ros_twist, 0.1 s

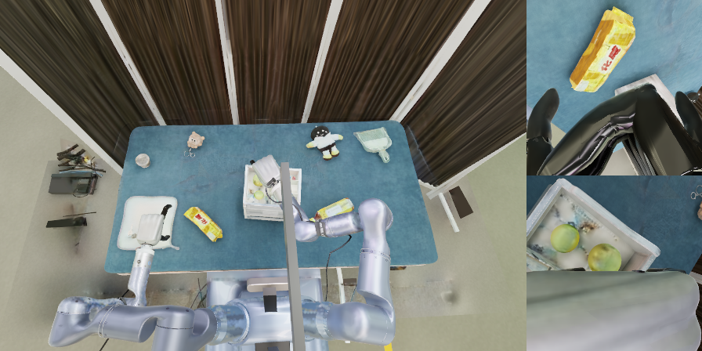R 485 19 265, 17 29 -94, 81 51 30, 67, tips -12 89 127, -25 144 141, -26 84 88, -42 83 81, -55 84 64. L 331 366 179, 32 -52 -79, 90 -10 43, 104, tips 31 70 134, 44 161 135, 36 81 79, 48 81 65, 66 80 60. Camera 60 36 1229, 40 -3 -92, -2 -100 2

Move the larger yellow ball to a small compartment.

right_twist: {linear: {x: -0.007, y: 0.013, z: -0.091}, angular: {x: 0.00, y: 0.00, z: 0.00}}
right_gripper: {position: 0.068}
right_thumb: {thumb_x: 0.000, thumb_y: 0.000, thumb_z: 0.000}
right_index: {index_x: 0.000, index_y: 0.000, index_z: 0.000}
right_middle: {middle_x: 0.000, middle_y: 0.000, middle_z: 0.000}
right_ring: {ring_x: 0.000, ring_y: 0.000, ring_z: 0.000}
right_little: {little_x: 0.000, little_y: 0.000, little_z: 0.000}
left_twist: {linear: {x: 0.000, y: 0.000, z: 0.000}, angular: {x: 0.00, y: 0.00, z: 0.00}}
left_gripper: {position: 0.104}
left_thumb: {thumb_x: 0.000, thumb_y: 0.000, thumb_z: 0.000}
left_index: {index_x: 0.000, index_y: 0.000, index_z: 0.000}
left_middle: {middle_x: 0.000, middle_y: 0.000, middle_z: 0.000}
left_ring: {ring_x: 0.000, ring_y: 0.000, ring_z: 0.000}
left_little: {little_x: 0.000, little_y: 0.000, little_z: 0.000}
